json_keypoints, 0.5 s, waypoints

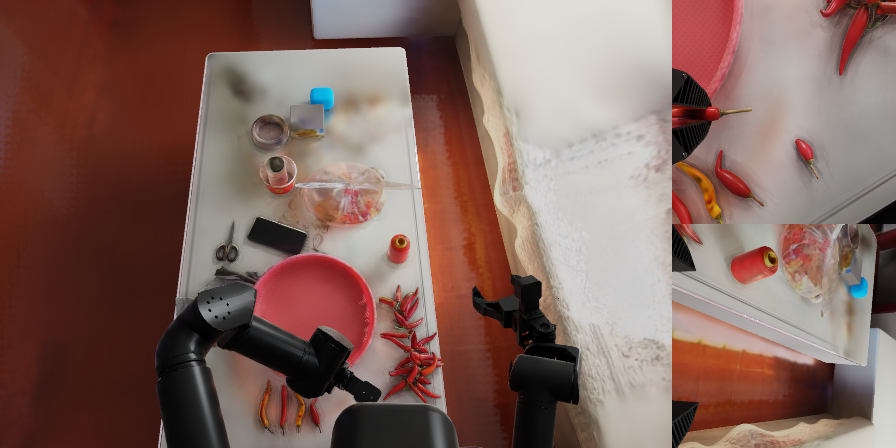R 480 -328 213, 79 23 -57, 27 -96 -1, 94. L 271 75 96, 1 -1 -100, -81 59 -1, 8. Camera 68 58 1440, 43 -1 -90, -3 -100 -1
{"right": {"points": [385.0, -355.4, 280.6, 465.0, -273.2, 213.4, 495.5, -383.5, 212.1]}, "left": {"points": [269.9, 76.5, 216.3, 259.4, 83.5, 96.2, 281.9, 67.0, 96.5]}}

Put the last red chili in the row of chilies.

{"left": {"points": [213.1, 71.1, 216.3, 209.8, 81.4, 96.2, 217.0, 59.9, 96.3]}}
